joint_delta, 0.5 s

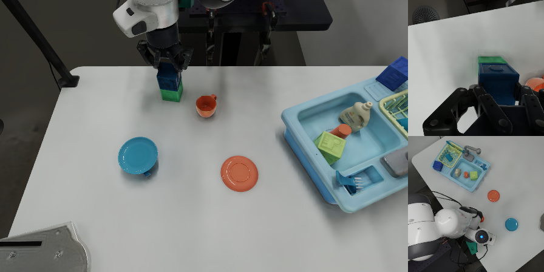R joints -11 31 -13 -143 40 170 -49, 370 -229 91, 0 0 -100, 20 98 0, 46. Camera 813 -144 558, -46 1 -89, 3 100 0

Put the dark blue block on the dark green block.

R501500498500500500500526
